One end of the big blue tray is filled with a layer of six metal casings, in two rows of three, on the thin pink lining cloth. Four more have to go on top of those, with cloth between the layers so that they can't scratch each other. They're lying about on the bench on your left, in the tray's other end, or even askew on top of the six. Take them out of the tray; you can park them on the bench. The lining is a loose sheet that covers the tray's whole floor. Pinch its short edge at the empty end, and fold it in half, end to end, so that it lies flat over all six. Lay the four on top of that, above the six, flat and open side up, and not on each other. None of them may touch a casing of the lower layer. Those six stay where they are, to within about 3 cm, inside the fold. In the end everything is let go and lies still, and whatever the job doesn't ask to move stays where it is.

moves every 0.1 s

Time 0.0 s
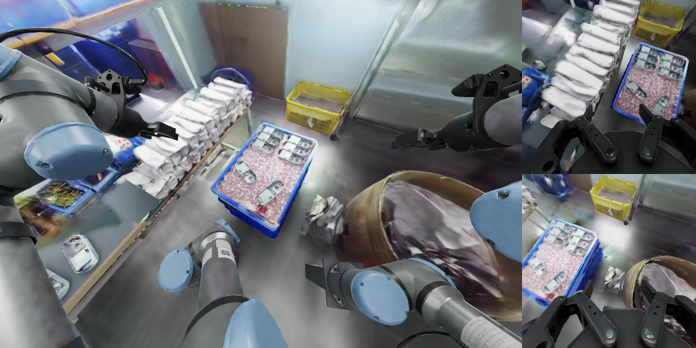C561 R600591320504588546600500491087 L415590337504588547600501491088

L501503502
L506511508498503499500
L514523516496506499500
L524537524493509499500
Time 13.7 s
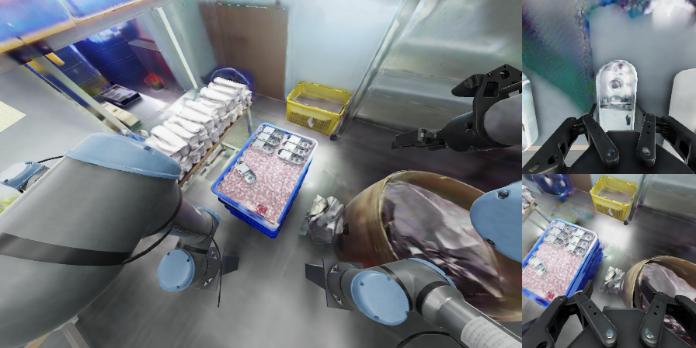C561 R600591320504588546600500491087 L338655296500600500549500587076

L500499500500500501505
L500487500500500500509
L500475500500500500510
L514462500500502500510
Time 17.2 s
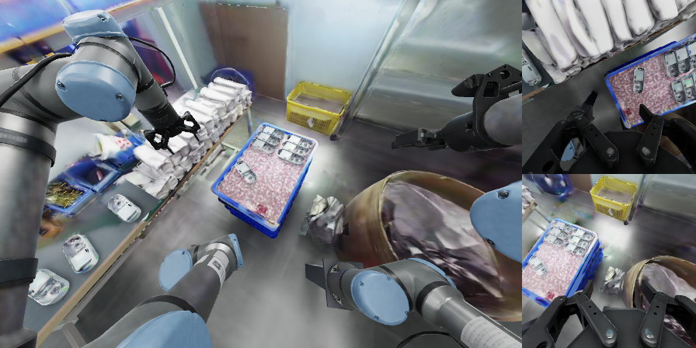C561 R600591320504588546600500491087 L428604337500600501580500559088

L520577560
L527585555
L534591548
L539593538
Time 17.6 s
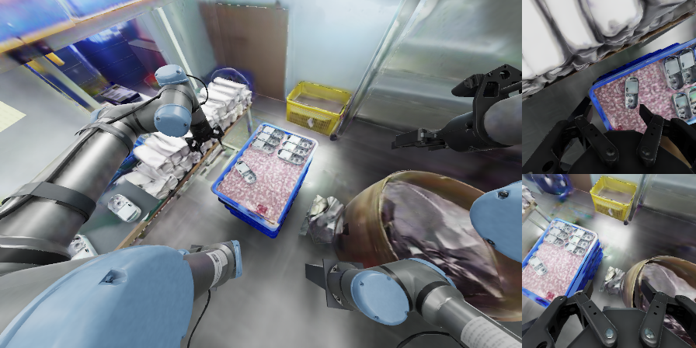C561 R600591320504588546600500491087 L438635357500600501580500559088

L542594528
L543591517
L542586508
L539577500
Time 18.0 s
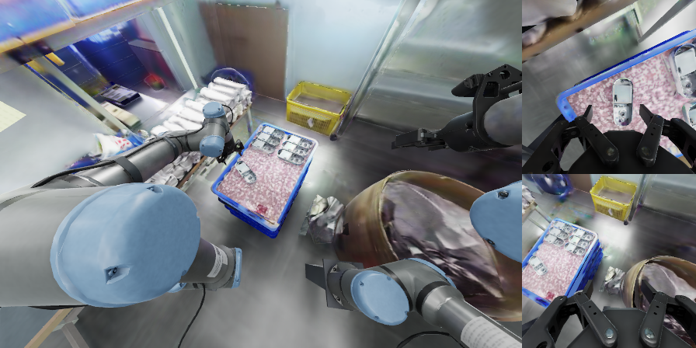C561 R600591320504588546600500491087 L454668364500600501580500559088

L534567494
L528554491
L521540491
L513525494
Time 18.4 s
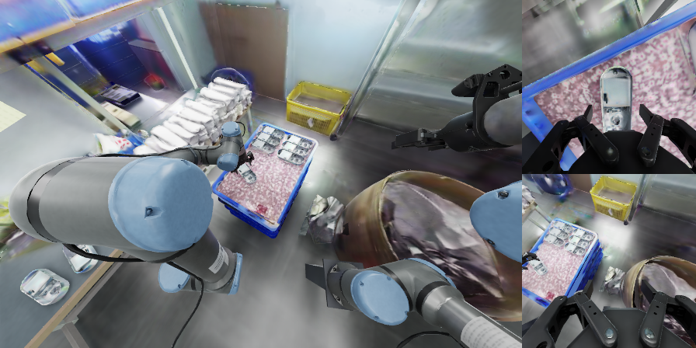C561 R600591320504588546600500491087 L463686362500600501580500559088

L506511497
L501504499
hold
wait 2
L500502499499499500500
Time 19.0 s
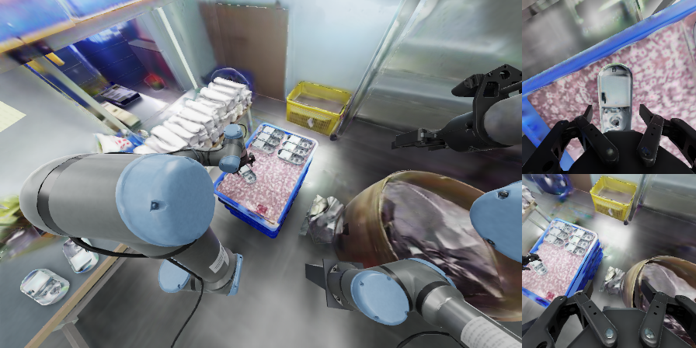C561 R600591320504588546600500491087 L464688361500600501580500559088

L501502499
L501502499
L501502500
L501502499
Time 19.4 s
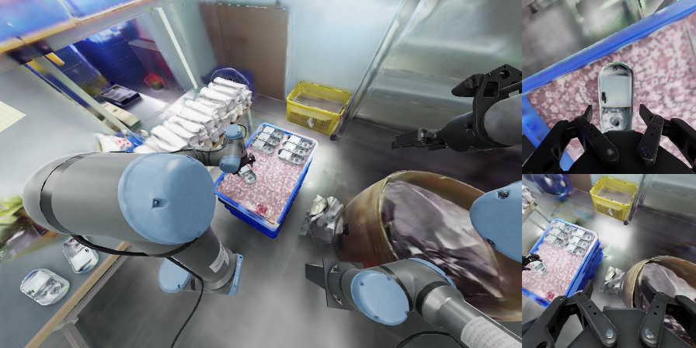C561 R600591320504588546600500491087 L464689361500600500580500560088

L502502499
L502502499
L502502499
L501502500
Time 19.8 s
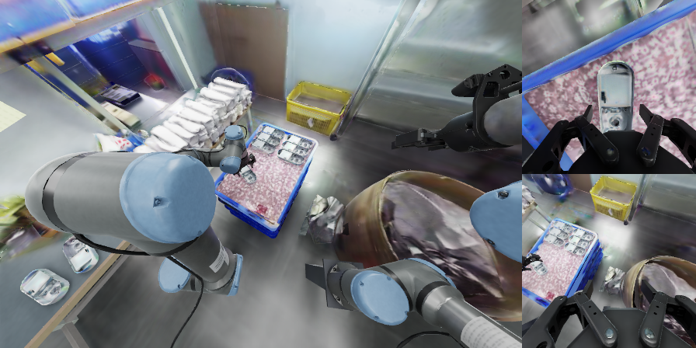C561 R600591320504588546600500491087 L465690360500600500580500560088

L501503499
L500503500
L500503500
L500503500
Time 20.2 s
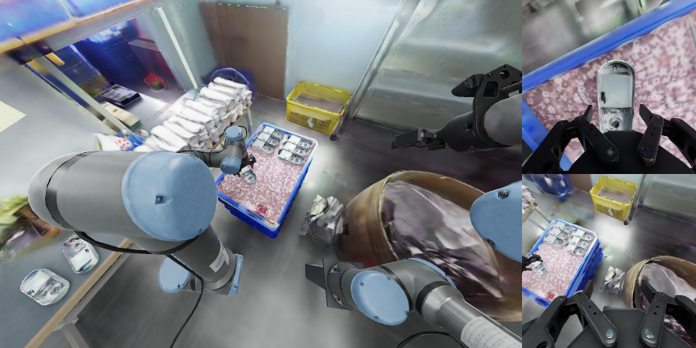C561 R600591320504588546600500491087 L465690360500600500580500560088

L500503500
L500503500
L500503500
L500503500
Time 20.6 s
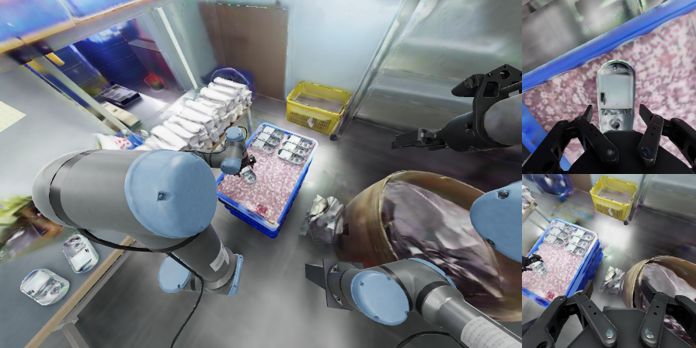C561 R600591320504588546600500491087 L465691360500600500580500560088

L500503500
L500503500
L500502499
hold
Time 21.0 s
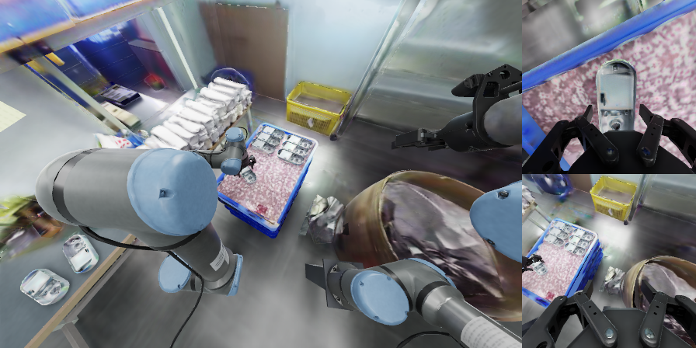C561 R600591320504588546600500491087 L465692360500600500580500560088

hold
L500499501500500500467
L500499501500500500467
L500499501500500500467
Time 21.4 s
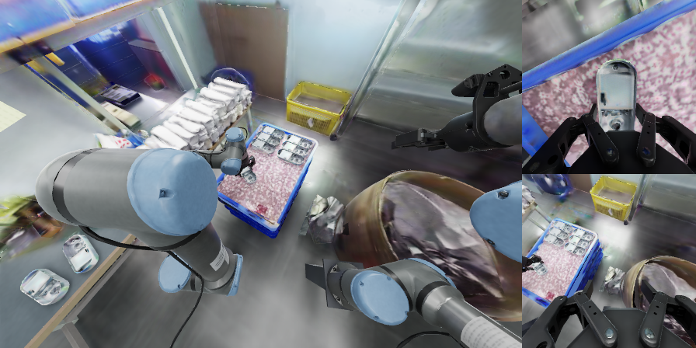C561 R600591320504588546600500491087 L465692360500600500580500560070

L500499500500500500482
L500500500500500500488
L500500500500500500488
L500489500500500500488
L500478500
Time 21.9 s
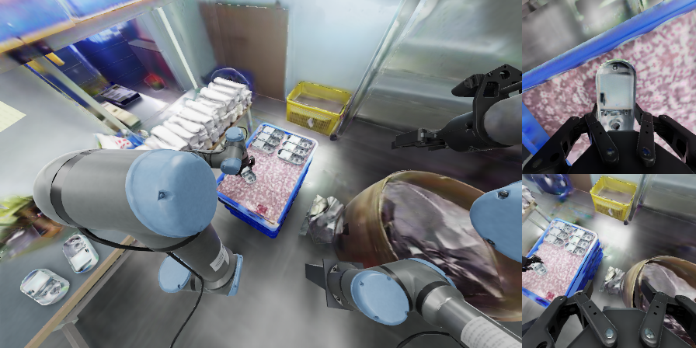C561 R600591320504588546600500491087 L465690360500600499580501560067

L500459501
L499449501
L496440502
L493440503
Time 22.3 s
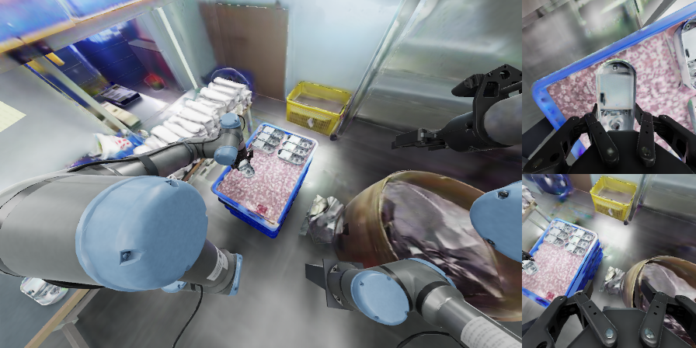C561 R600591320504588546600500491087 L464672360500600499580501560067

L489440504
L487440504
L484441504501497500490
L482442505501495500490
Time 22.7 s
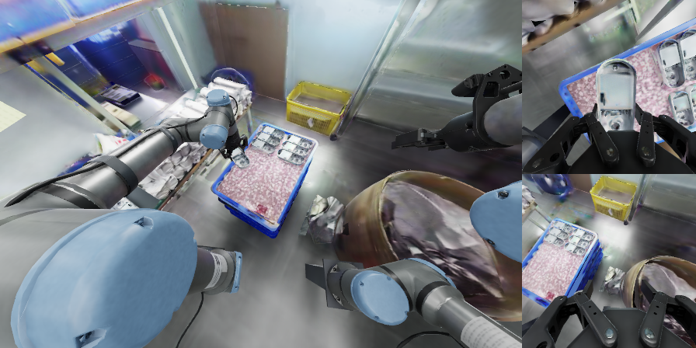C561 R600591320504588546600500491087 L459650362500600500579500561067

L478443506500492500490
L475444508500490500490
L472446508500489500490
L470448509500489500490
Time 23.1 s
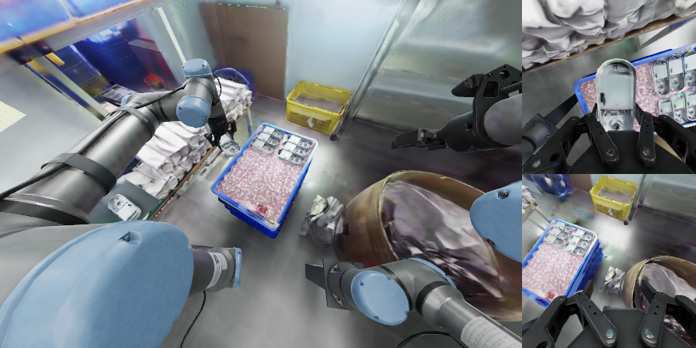C561 R600591320504588546600500491087 L450630364500600500571500571067

L467449509500489500490
L466450510500489500490
L464451510501490500490
L464452510500490500490
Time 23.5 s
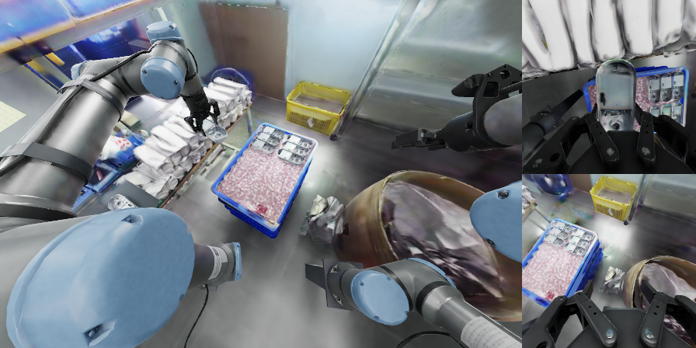C561 R600591320504588546600500491087 L437611368500600500561500580067

L464455510500490500490
L465456510500490500490
L472465508500492500490
L478473506500493500490
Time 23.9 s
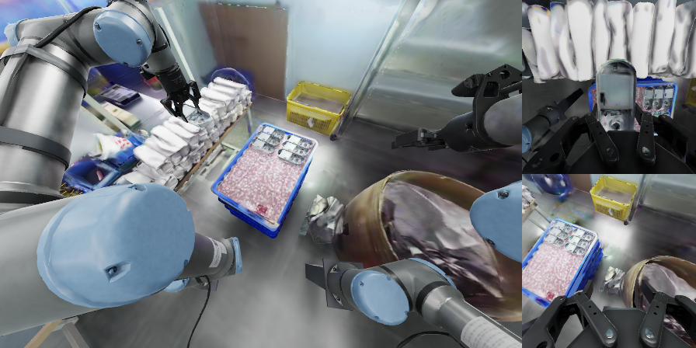C561 R600591320504588546600500491087 L425596371500600500551500586067

L489487503500497500490
L495495502
hold
hold
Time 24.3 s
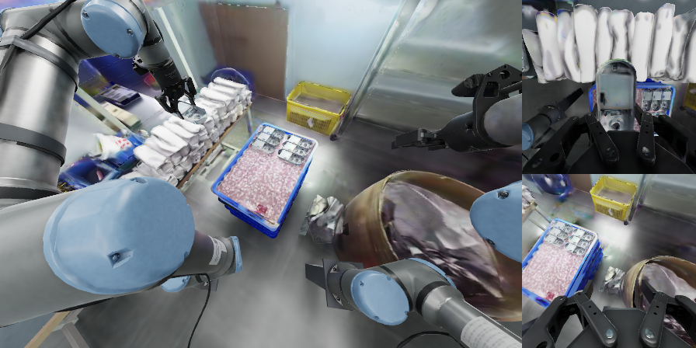C561 R600591320504588546600500491087 L423593371500600500549500587067

hold
R500499500500496498460
R500498500500493496460
R500498500500494497460
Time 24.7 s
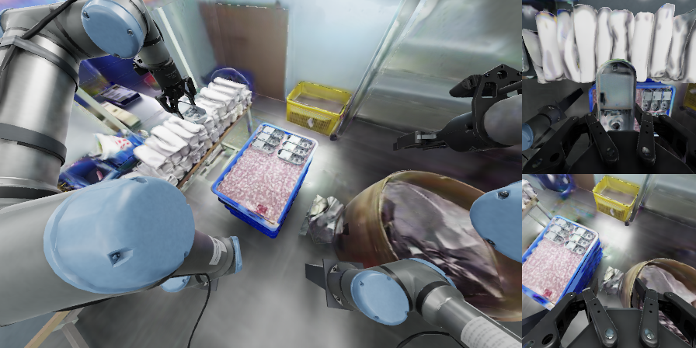C561 R600591320504588547600497496063 L423594371500600500549500587067

R500498500500498499460
R500499500500500500465
R500499500500500500476
R500500500500500500491
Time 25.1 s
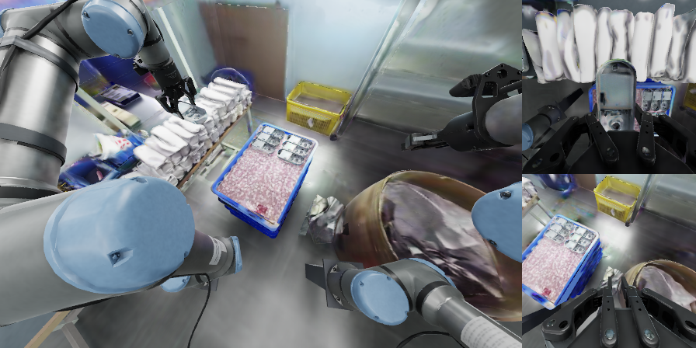C561 R600591320504588547600497497020 L423594371500600500549500587067

hold
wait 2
R495503505499498500500
R478513519497494500500
R452529537494487500500
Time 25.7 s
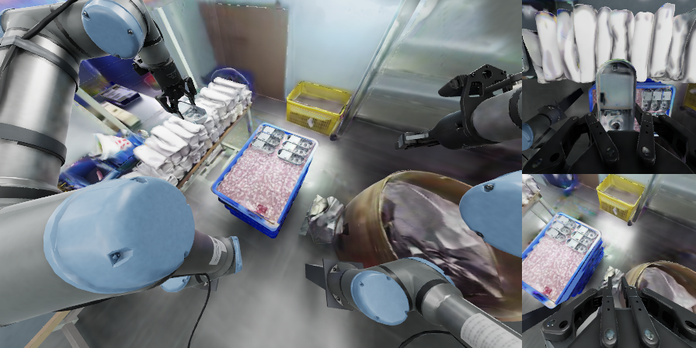C561 R595594324502589545600497502020 L423594371500600500549500587067

R423547550492481499500
R397565553489476498500
R374580545488472497500
R415556524491481498500
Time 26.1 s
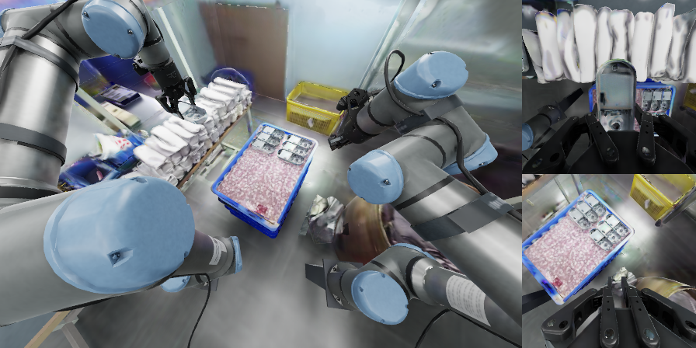C561 R557617341493595532595497532020 L423594371500600500549500587067

R407564510491479497500
R389579497490475496500
R402570496491479496500
R409571480492480495500
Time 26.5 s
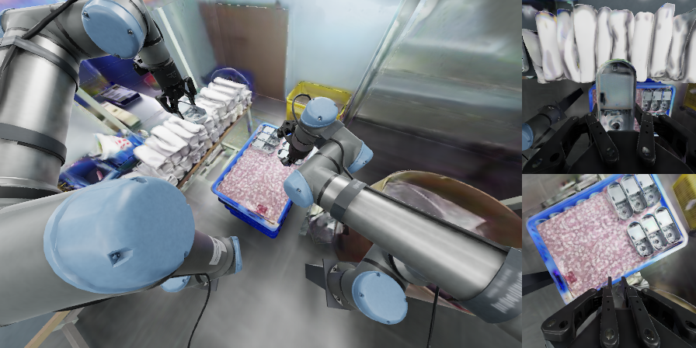C561 R523641340491598519583497556020 L423594371500600500549500587067

R404582464491477494500
R417572466492479495500
R433566458493482495500
R437568449494482495500
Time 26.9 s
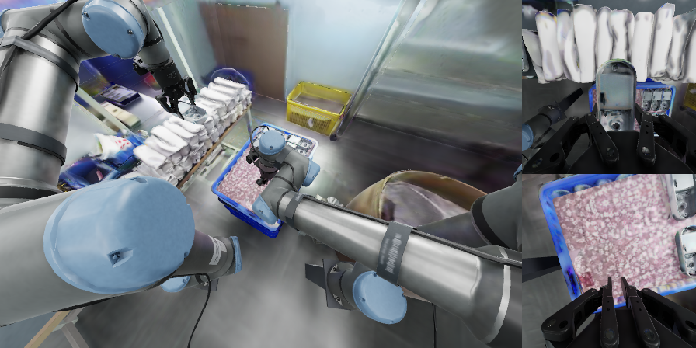C561 R494667327494600507566498575020 L423594371500600500549500587067

R427585433492477493500
R452564445494483494500
R473540464496489496500
R490517483499495498500
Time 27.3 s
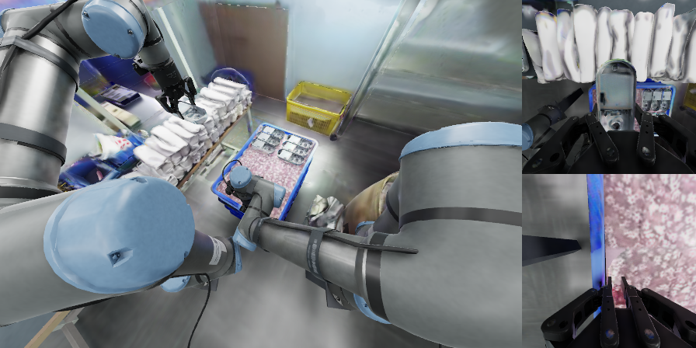C561 R477689308500600500550500587020 L423594371500600500549500587067

R499504496
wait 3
R500501499
R499501498
R499502498
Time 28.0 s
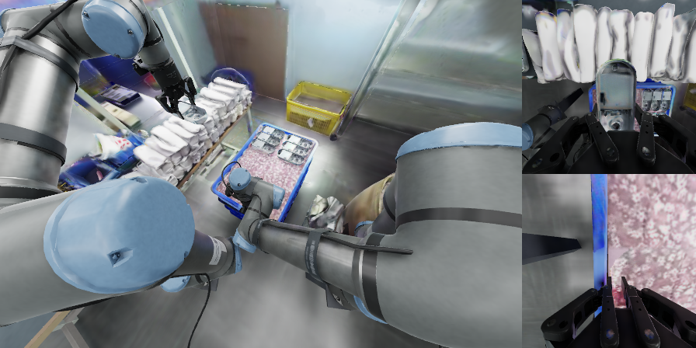C561 R477689308500600500549500587020 L423594371500600500549500587067

R499502498
R499503498
R499503497
R499503498
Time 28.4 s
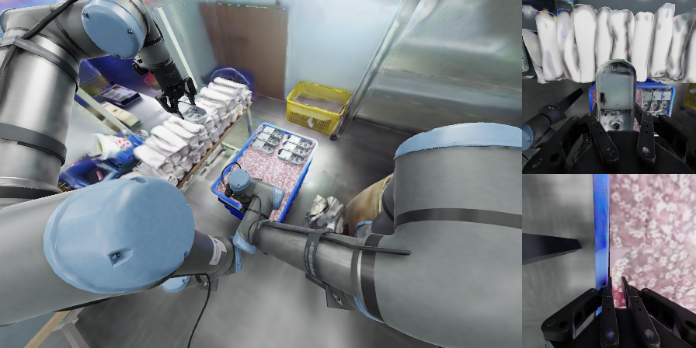C561 R476690307500600500549500587020 L423594371500600500549500587067

R500503499
R500503500
R500503500
R500504500
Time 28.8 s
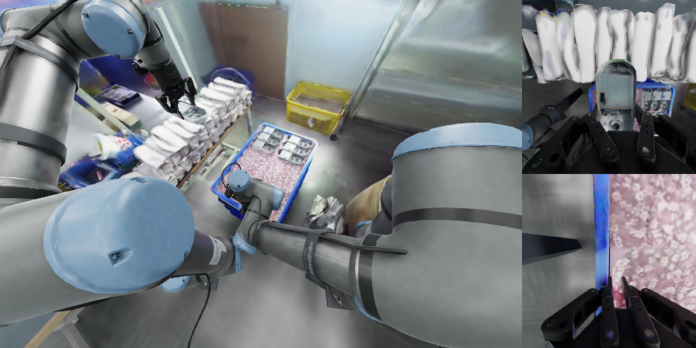C561 R476691307500600500549500587020 L423594371500600500549500587067

R500504499
R500504499
R500504499
R500504500
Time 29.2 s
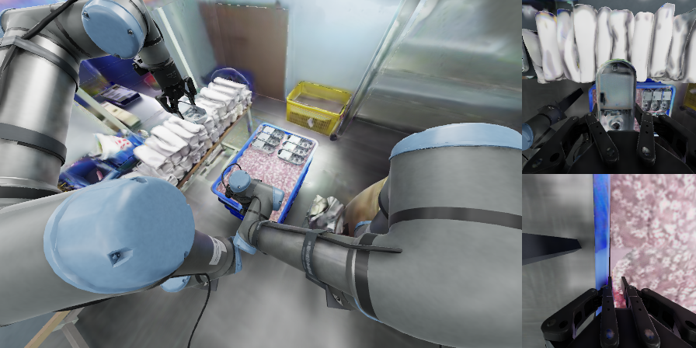C561 R476692307500600500549500587020 L423594371500600500549500587067

R500504500
R500504500
R500504500
R501504500
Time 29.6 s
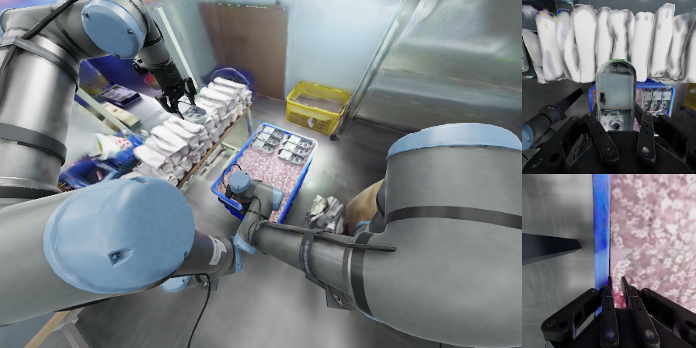C561 R476693307500600500549500587020 L423594371500600500549500587067

R501503500
R501503500
R500503500
R500503500
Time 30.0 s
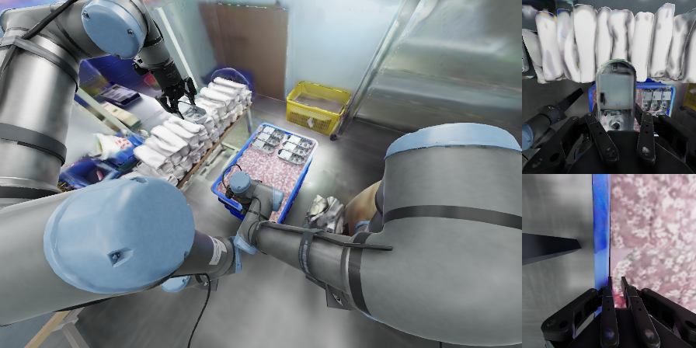C561 R476693307500600500549500587020 L423594371500600500549500587067

R500503500
R500503500
R501503500
R501503500
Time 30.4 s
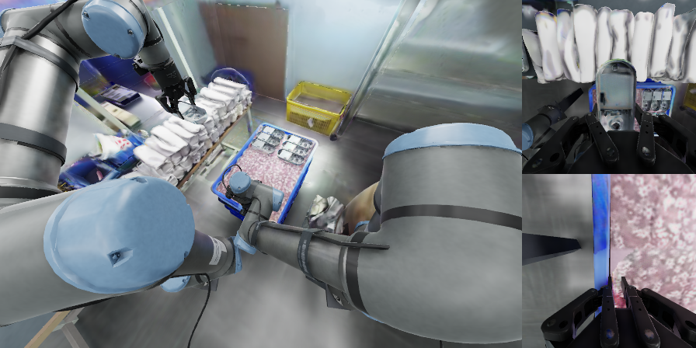C561 R476694307500600500549500587020 L423594371500600500549500587067

R501503500
R500503500
R500503500
R500503500
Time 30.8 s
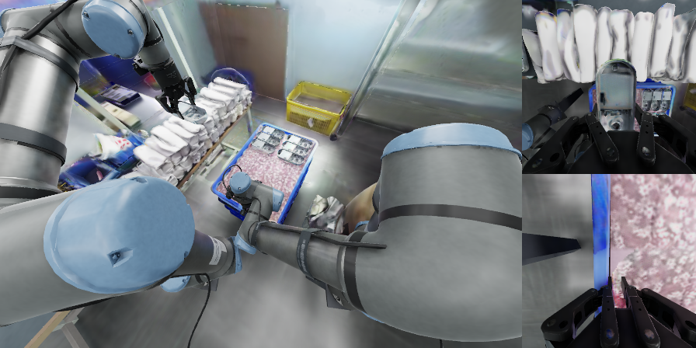C561 R476695307500600500549500587020 L423594371500600500549500587067

R500500500
hold
R500499500
hold
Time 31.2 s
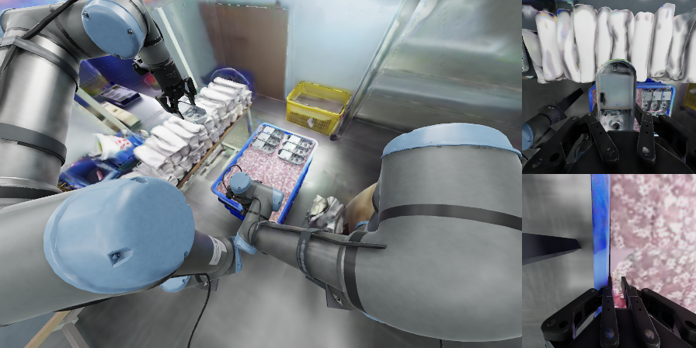C561 R476695307500600500549500587020 L423594371500600500549500587067

R499499500500500500480
R499500500500500500480
R499500500500500500481
R500500500500500500491
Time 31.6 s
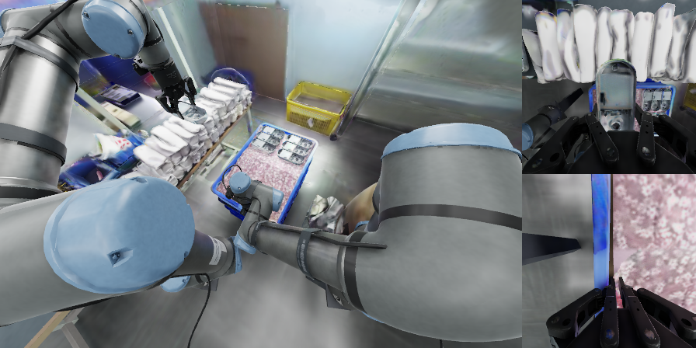C561 R476694307500600500549500587009 L423594371500600500549500587067

R500500500500500500491
R500500500500500500491
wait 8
R501488502
R502477504
R506459512
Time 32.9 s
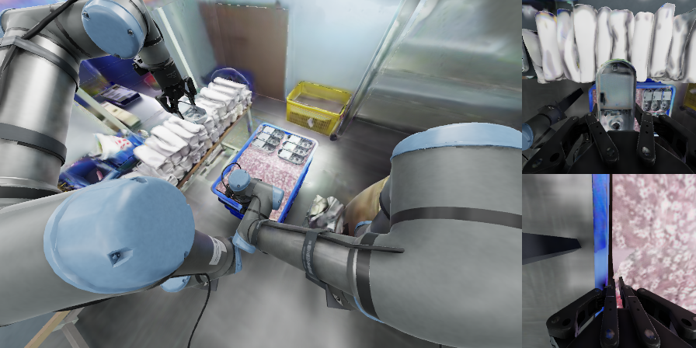C561 R477689308501600500549500587009 L423594371500600500549500587067

R510451519
R516448529
R520453535
R524460542
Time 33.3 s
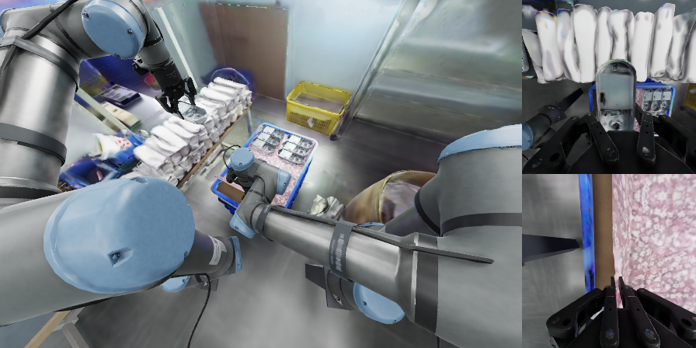C561 R482672318501600500549500587009 L423594371500600500549500587067

R526464545
R527466546
R527466546
R527466546
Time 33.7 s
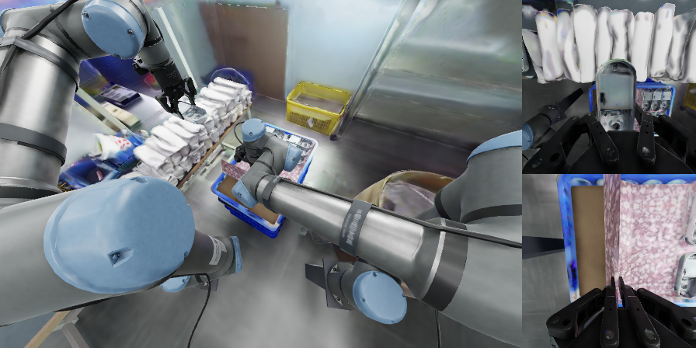C561 R492659335500600500549500587009 L423594371500600500549500587067

R527467547
R527468546
R527468546
R527467546
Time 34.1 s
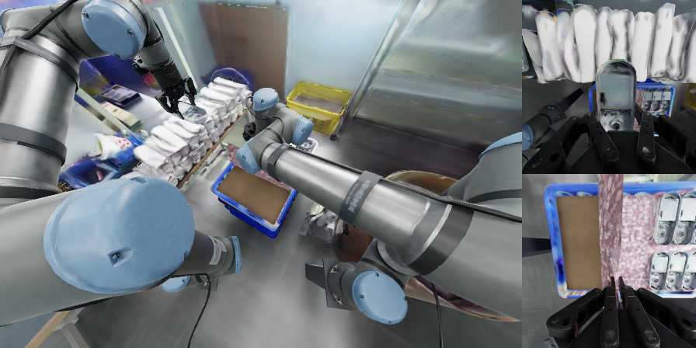C561 R501647353500600500549500587009 L423594371500600500549500587067

R527468546
R527468546
R527468546
R520482534
